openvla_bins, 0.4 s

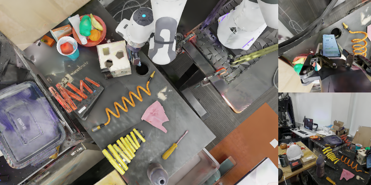R -36 -191 1091, -14 19 97, 18 97 -16, 84. Camera 1186, 0 -16 -99

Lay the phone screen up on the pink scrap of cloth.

128 128 131 128 128 128 255
